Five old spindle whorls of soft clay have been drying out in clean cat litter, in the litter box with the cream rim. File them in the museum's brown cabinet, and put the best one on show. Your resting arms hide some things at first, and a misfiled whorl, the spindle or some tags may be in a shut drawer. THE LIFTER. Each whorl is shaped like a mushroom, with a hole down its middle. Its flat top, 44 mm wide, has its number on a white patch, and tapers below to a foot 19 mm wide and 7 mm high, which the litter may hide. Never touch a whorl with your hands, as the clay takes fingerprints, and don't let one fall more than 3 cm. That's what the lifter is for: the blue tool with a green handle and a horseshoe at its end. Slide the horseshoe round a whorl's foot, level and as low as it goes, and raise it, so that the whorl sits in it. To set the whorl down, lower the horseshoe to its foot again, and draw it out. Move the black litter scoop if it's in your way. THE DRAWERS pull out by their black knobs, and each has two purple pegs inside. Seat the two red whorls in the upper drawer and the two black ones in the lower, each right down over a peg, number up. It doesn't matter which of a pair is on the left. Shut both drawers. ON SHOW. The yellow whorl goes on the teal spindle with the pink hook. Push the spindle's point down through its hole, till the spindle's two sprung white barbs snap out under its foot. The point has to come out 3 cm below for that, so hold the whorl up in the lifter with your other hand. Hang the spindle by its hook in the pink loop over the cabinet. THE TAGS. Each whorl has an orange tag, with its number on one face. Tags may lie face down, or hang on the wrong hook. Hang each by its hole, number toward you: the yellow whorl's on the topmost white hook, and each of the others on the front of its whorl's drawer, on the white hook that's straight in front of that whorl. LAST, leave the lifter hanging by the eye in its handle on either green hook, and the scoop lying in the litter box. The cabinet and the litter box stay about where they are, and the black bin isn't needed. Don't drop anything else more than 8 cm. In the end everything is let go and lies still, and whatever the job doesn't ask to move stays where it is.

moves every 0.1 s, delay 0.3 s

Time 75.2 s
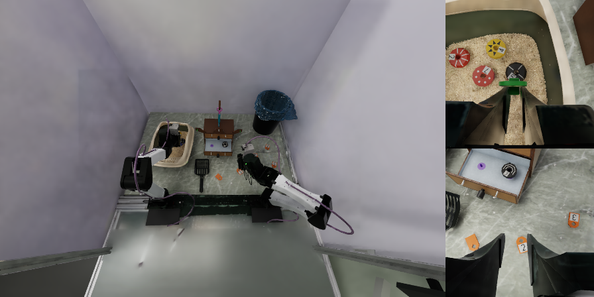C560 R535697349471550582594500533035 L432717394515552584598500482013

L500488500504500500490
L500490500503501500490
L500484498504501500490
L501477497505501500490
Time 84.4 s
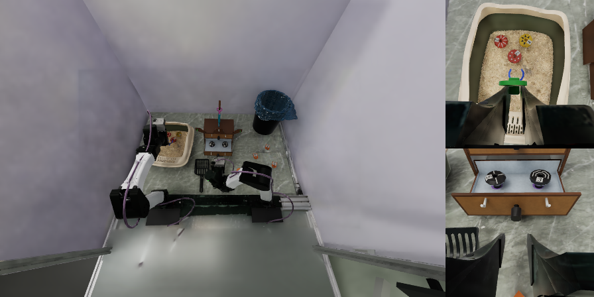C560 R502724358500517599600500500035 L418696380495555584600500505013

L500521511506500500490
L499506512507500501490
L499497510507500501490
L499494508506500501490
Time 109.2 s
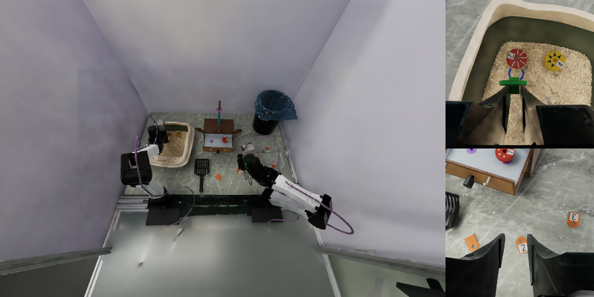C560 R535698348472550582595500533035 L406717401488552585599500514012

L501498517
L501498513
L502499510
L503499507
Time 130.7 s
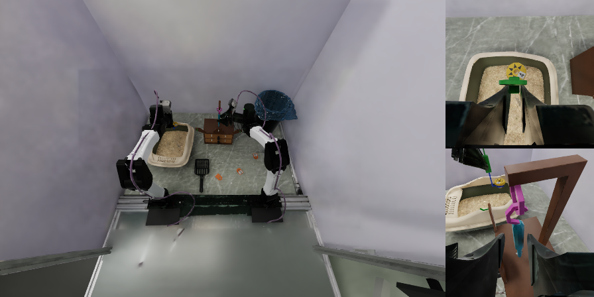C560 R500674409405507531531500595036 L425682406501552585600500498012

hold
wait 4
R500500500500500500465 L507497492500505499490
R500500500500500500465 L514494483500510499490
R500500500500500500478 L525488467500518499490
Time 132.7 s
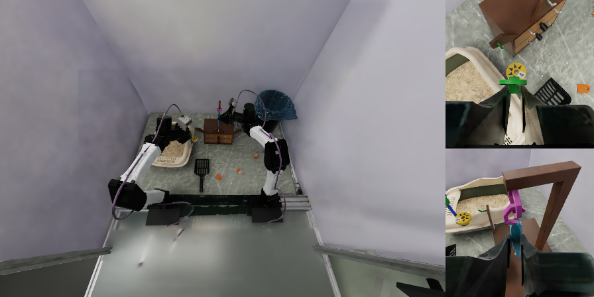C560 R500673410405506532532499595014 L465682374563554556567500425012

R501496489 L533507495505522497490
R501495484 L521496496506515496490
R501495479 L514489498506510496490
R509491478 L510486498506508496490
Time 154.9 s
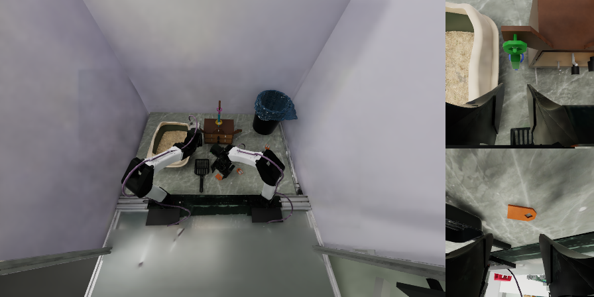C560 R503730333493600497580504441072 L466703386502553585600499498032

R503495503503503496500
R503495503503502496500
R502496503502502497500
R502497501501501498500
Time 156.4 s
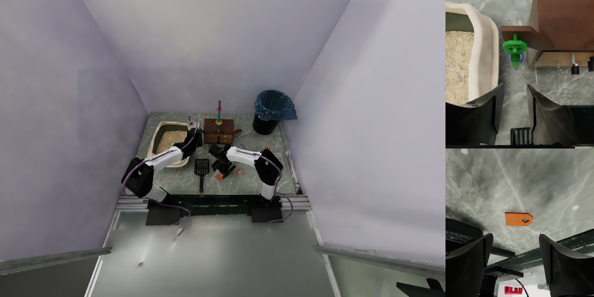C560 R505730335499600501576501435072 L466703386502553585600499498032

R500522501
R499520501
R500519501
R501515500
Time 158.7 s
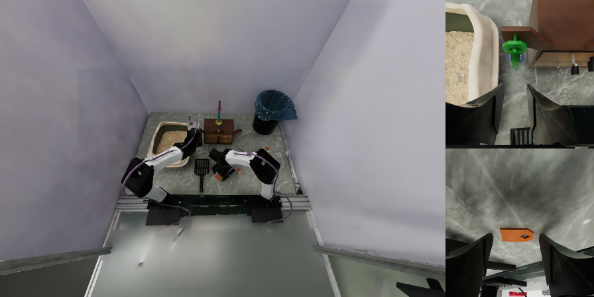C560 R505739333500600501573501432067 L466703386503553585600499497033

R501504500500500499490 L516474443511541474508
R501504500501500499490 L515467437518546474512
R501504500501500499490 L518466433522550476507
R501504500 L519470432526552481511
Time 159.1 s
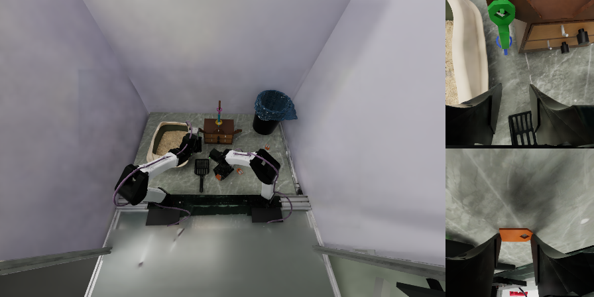C560 R505739333500600500573500432046 L467706373528551581596485477045

R501504500 L517473430529553485506
R502492500500499499490 L514475435531548491500
R502481500500498499490 L511476438533544495500
R499470501502488504490 L510479449529537498500
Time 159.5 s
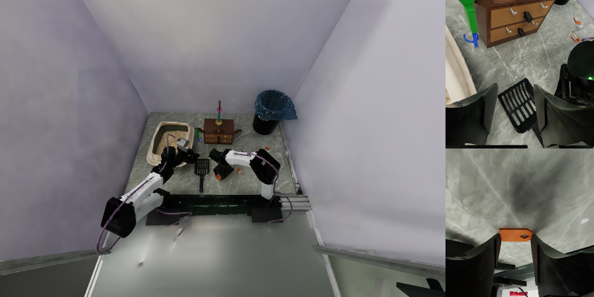C560 R505739333500600500573500432046 L467699354567524570574475438056

R496459504504479510490 L509485457524531499500
R489455506507467519490 L508491471514522500500
R484454507509459526490 L506497481508514501500
R481460508511454529490 L503497490504508501500
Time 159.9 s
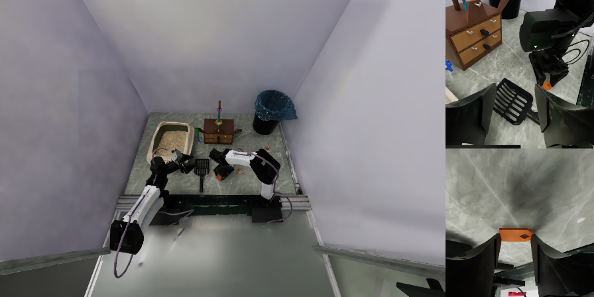C560 R506737332500600500577500436046 L468693340588502547547495412056

R481468507513451530490 L501499495502504501500
R480472505516449530490 L500500497
R478470506519449531490
R476466508524449533490
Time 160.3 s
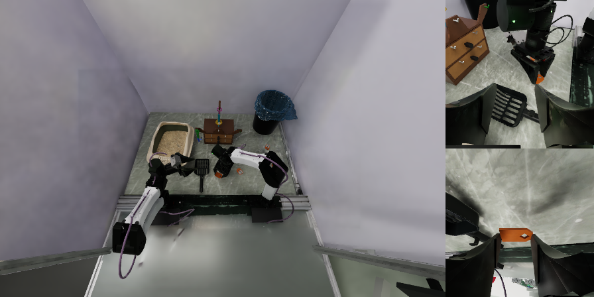C560 R503728333477597502593523473046 L470692336593500537537501407056

R475463509528450534490
R475463509532451534490
R475462510534452533490
R475462511537454533490
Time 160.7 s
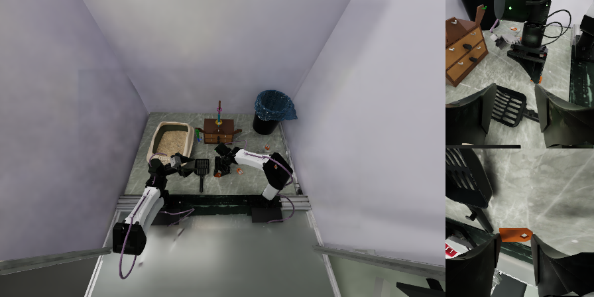C560 R500725333457590501590543512046 L470692335593500536536502407056

R474460512540455533490
R475460511542457533490
R475457512545458533490 L500498502
R475456512547459533490 L500498502
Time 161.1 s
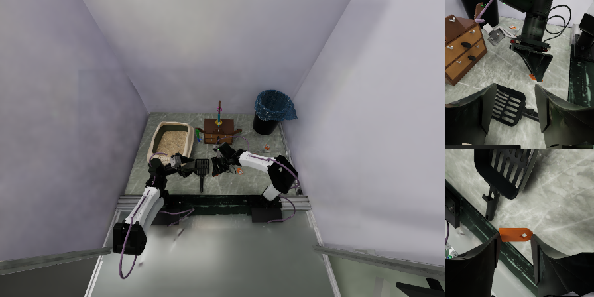C560 R496721333435576500560552561046 L470692335593501536536501407056

R476455512549461533490 L500497502
R476454512551463533490 L500498502
R477453511553464534490 L500498501
R477451511554466534490
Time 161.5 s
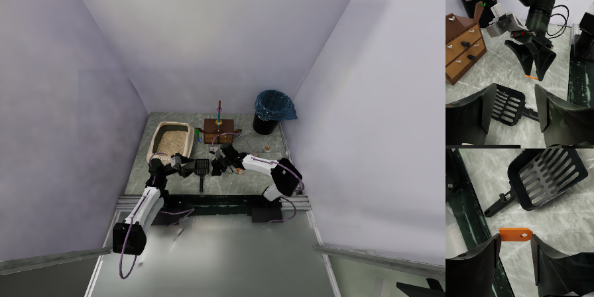C560 R492717334420560497523535591046 L470692335593501536536501407056

R477449510556467534490
R478447509557469534490
R480447508559470534490
R482448507559472534490
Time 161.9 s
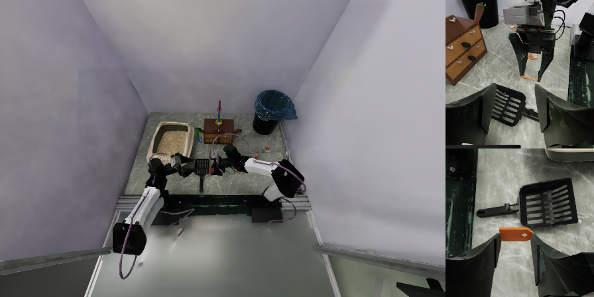C560 R489714335411545493494503600046 L470692335593501536536501407056

R483451506560474533490
R484455504559476532490
R486458502559477531490
R488459501558478531490
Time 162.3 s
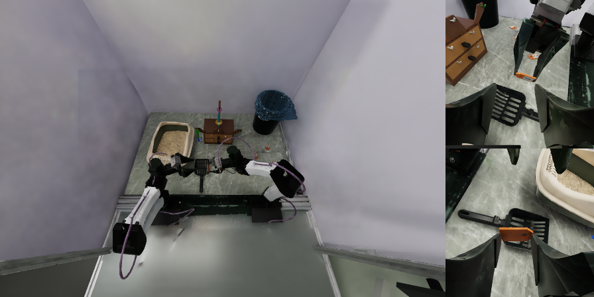C560 R485707337404526487476455586046 L470692335593501536536501407056

R490460501558479531490
R491463500555481530490
R493466498552483528490
R494466498544485525490
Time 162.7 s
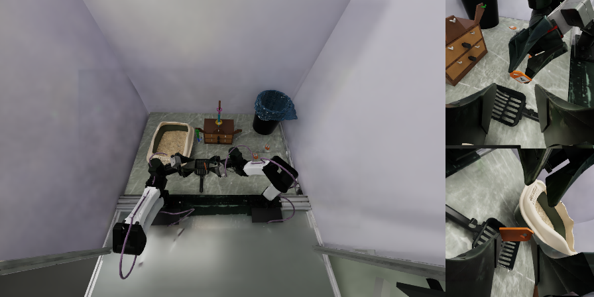C560 R481703338403513477477418552046 L470692335593500536536501407056

R496465498538488522490
R497467500528491518490
R498469502521494514490
R499473503515495511490
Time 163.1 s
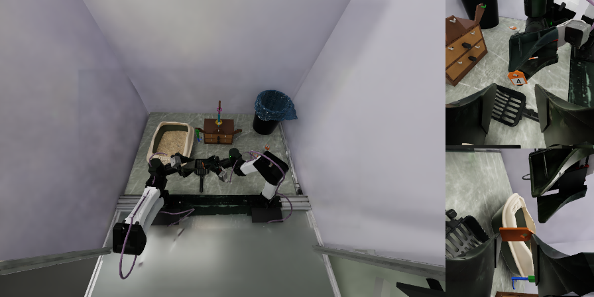C560 R479702337405506468488402518046 L470692335593500536536501407056

R499476503511497508490
R499478504510497507490
R499480504509497506490
R499482503507498506490
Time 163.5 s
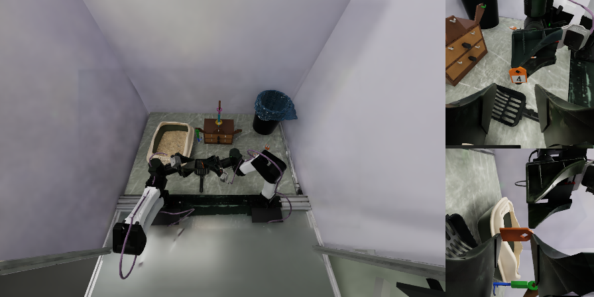C560 R479699337406503465494400508046 L470692335593500536536501407056

R500488501505499504490
R500493499502499502490
R500496499
R500497500
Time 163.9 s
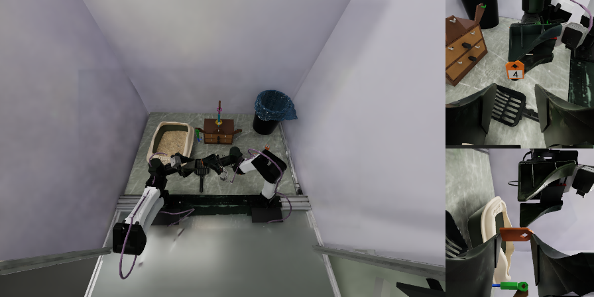C560 R478695338407501464499400501046 L470692335593500536536501407056

R500497501
R500498501
R500498501
hold
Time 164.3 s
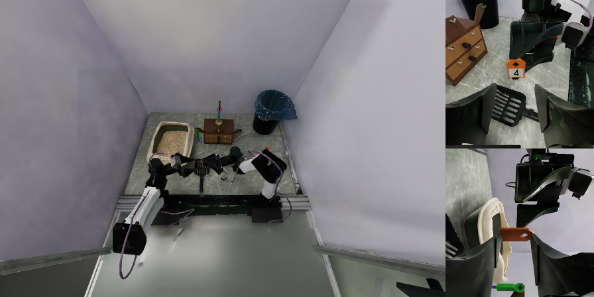C560 R478695337407500463500400500046 L470692335593500536536501407056

hold
hold
hold
hold
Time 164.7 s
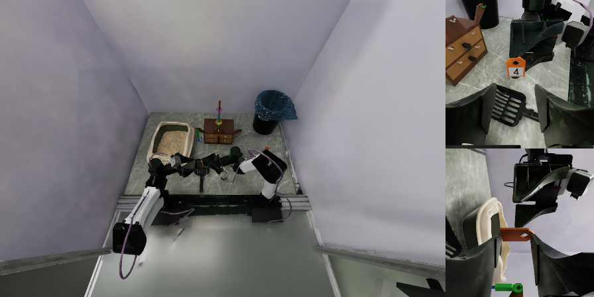C560 R478694337407500463500400499046 L470692335593500536536501407056

L508501502
L516502504500500499500
L520501506
L519500507
L514497510501497499500
L512494510502496498500
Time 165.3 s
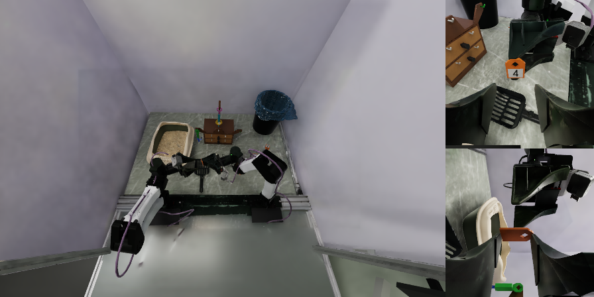C560 R479694338407500463500400500046 L474693335594501534534500406056

L512493509503497498500
L512491508503498498500
L508490507504498498500
L505489505504498498500
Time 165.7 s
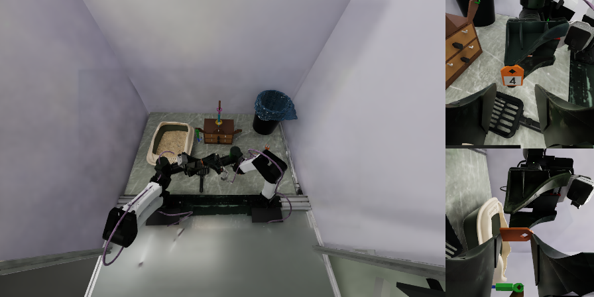C560 R479694338407500463500400500046 L478695337594502535535498406056

L502489503504499498500
L502490501503500498500
L502491500503500498500
L502490500503500498500
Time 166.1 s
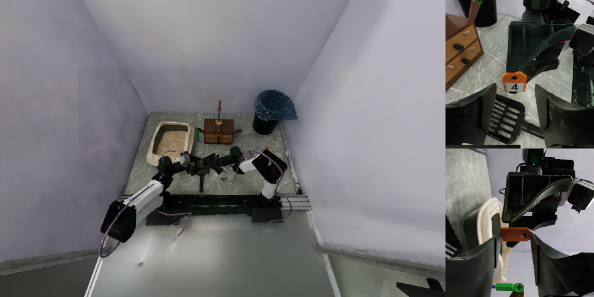C560 R479694338407500463500400500046 L479695339593502537537499407056

L502492499
L502495499
L501497499
hold
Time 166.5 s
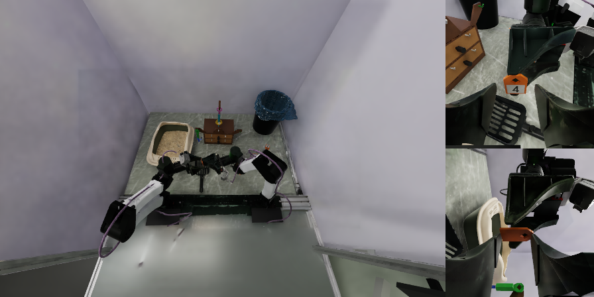C560 R479694338407500463500400500046 L480694339593501537537500407056

hold
hold
hold
hold
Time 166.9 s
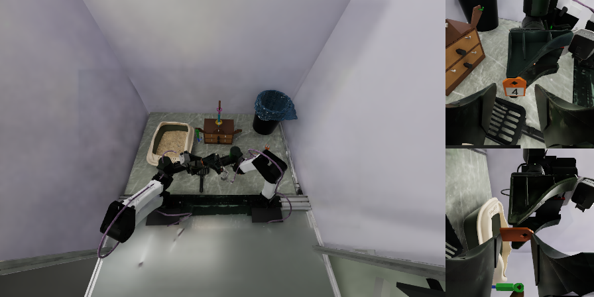C560 R479694338407500463499400500046 L480693339593500537537500407056

L499501500500500500464
L499501500500500500464
L500501500500500500473
L500501500500501500491
L500501500500500500491
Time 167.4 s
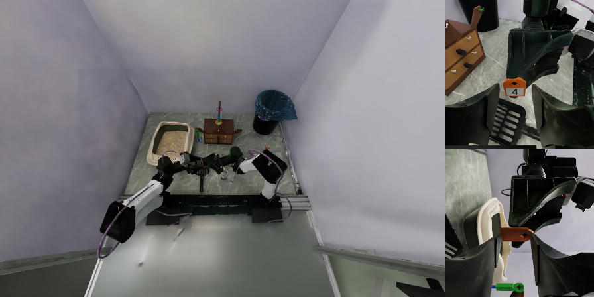C560 R479694337407500463499400500046 L480693339593500537537500407030

L500501500500500500491
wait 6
R500500499500500500516
R500500499500500500516
R500500499500500500514
L500503500
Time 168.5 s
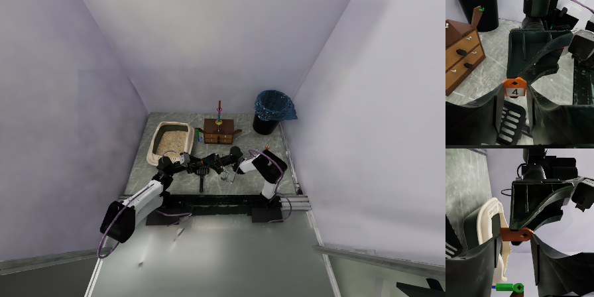C560 R479694338407500463500400500053 L480692339593499537537501407030

L499504499
L500504499
R511500504 L500503499
R522501508 L500505499
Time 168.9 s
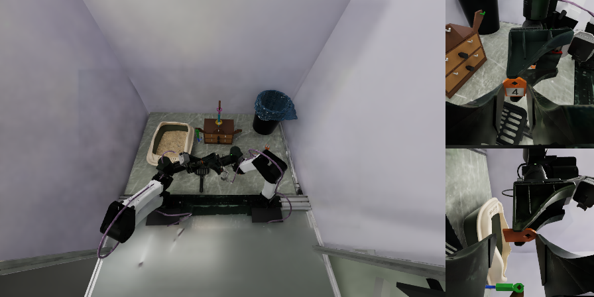C560 R479694338407500463500400500061 L480691339593498537537502407030

R536504514493503497500 L488504509496491502490
R546509514486504494500 L476504519494482502490
R544514509473509489500 L487502533486472502490
R538517506462513485500 L501499545480465502490
R532520503454517483500 L518500554475461504490
R531525506448520482500 L523502559473456506490
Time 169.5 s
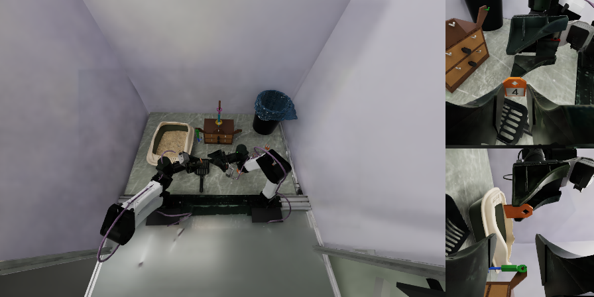C560 R491695345404501470497400509061 L476691342588500547547500412030

R532531511444524481500 L517502566477449509490
R533537513441526481500 L513497568482445511490
R533539513440528483500 L515490568490445511490
R534540511440529484500 L518486566495446512490
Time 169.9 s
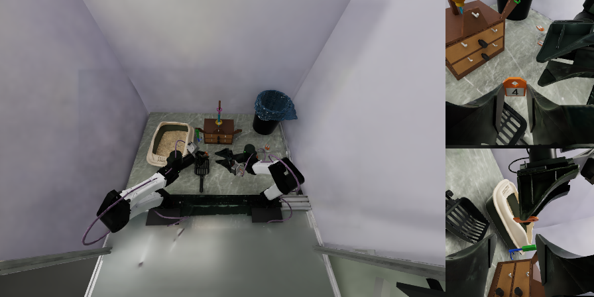C560 R500694346401504485489411545061 L488692356570521568571484432030

R534540511441530486505 L517491559500452513490
R535538510442530487505 L514494553502458513490
R534533511444531490500 L500500542503469511490
R534527513446532491500 L490502535503477508490
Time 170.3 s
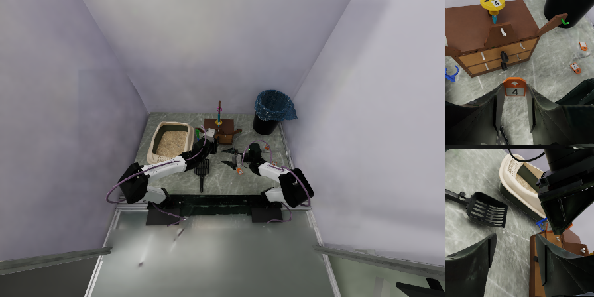C560 R509699351401515506497445583062 L501689376531534589595489471031

R534523513448534493500 L484503524502486504490
R534522512449535494500 L488500520502491502490
R534522511450536496500 L490497516502494500490
R534522510451537497500 L492494513502495499490
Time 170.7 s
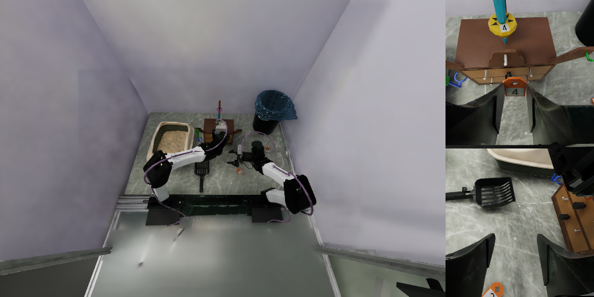C560 R520706356409533527527495596065 L504692387507535594600500493031

R534522511453538498500 L494493509502496499490
R534523511453539498500 L496492507502497499490
R535525511454540498500 L496492507502497499490
R535524510455541498500 L496492507502497499490
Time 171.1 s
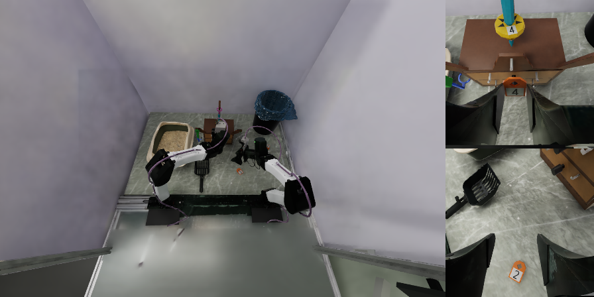C560 R528708360420547538554528579065 L503693389505535594600500495031

R536523510457542498505 L496493506502497499490
R536523509458543498505 L497496505502497500490
R536523509460545498500 L498500502
R536523509461546498500
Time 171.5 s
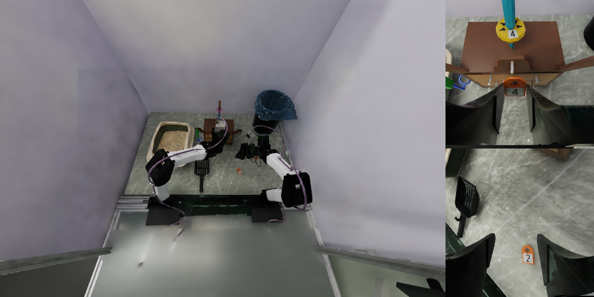C560 R538713364437565543578552536067 L503691390504534594600499497031

R537523508462547497500
R538522509463548496500 L501498500
R539522508465549495500 L502499500
R539523506466550494500 L501499499
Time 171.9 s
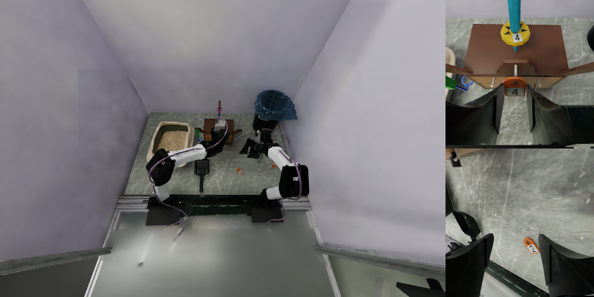C560 R548718368456581539582554481070 L502691391501533594600500499031

R540523505467551492500
R541523504467551491500
R540523503470548489500
R540523501471545487500
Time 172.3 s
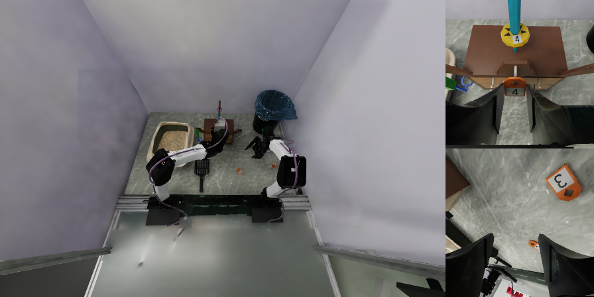C560 R559722373475593529563538432070 L502691391501532595600499499031

R534520497476536488500
R528517495479530490500
R519513491485519493500
R513510489488511495500
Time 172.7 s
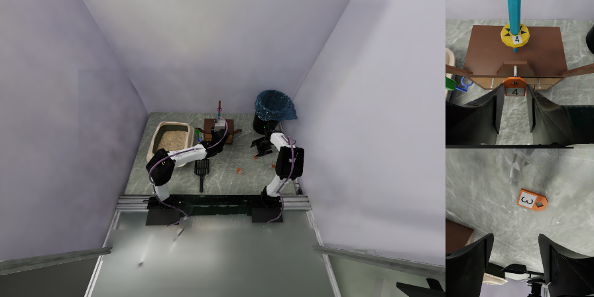C560 R569726378493599513529514405070 L502691391501532595600499499031

R508509489491506496500
R507508490493503497500
R507509492494502497500
R506509492494501497500
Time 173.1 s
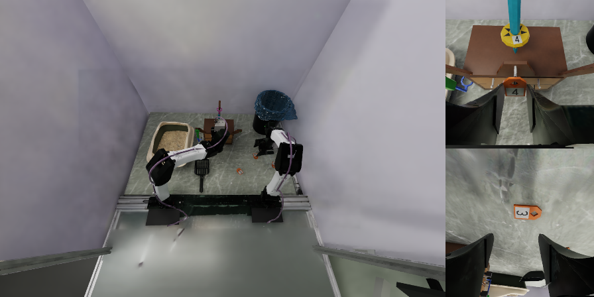C560 R572727378498600506515507401070 L502691391501532595600499499031

R505508493495501498500
R503505495496500498500
R502501497
hold
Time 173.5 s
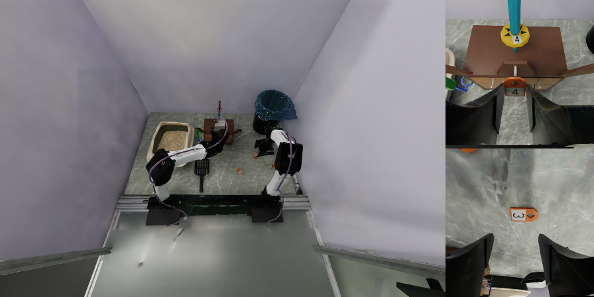C560 R573729376499600503513503401070 L502691391501532595600499499031

hold
hold
hold
hold
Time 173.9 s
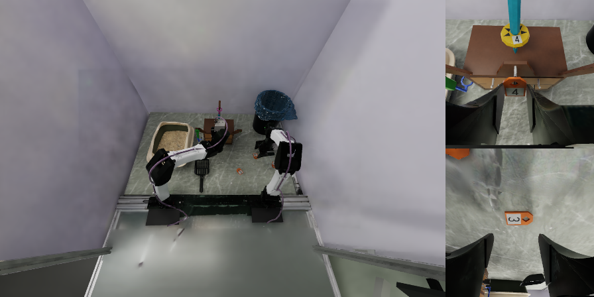C560 R574730375501600500513500401070 L502691391501532595600499499031

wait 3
R499507499 L501501503
R499516497 L501502506499500501490
R499521497 L501502506
R499525495 L502502505
R499524497 L502502505
R499523498 L502502505
R499521498 L502502505
R499519498 L502502505
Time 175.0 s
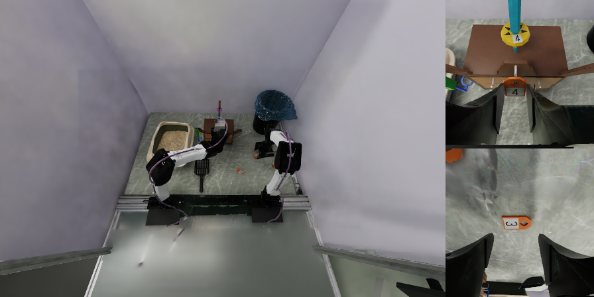C560 R574733375501600500513500401070 L502691391501533595600500499031

R499516497 L502503506
R499513497 L501505507
R499510496 L499505507
R499510495 L500504506
